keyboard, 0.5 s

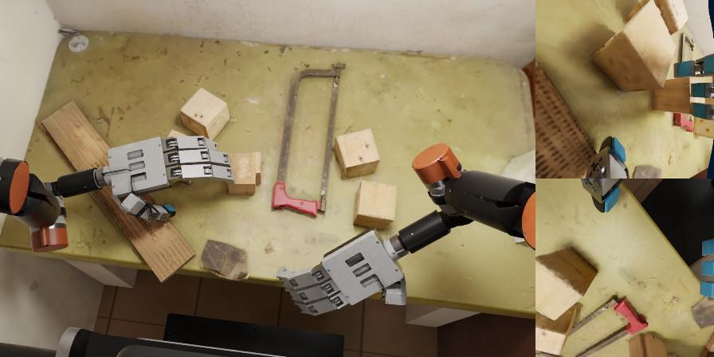R 179 1111 214, 14 86 49, 99 -13 -5, 141, tips -102 -34 150, -164 -200 127, -134 -218 125, -105 -236 123. L -187 1113 385, 25 96 10, 72 -25 65, 116, tips -102 48 144, -149 193 134, -118 207 134, -70 191 140. Camera 1167, 0 93 36, 100 0 0

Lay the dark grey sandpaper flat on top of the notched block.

R> a142 r22 s1 k16 e22 j8 ring 1 1 1 L> x2
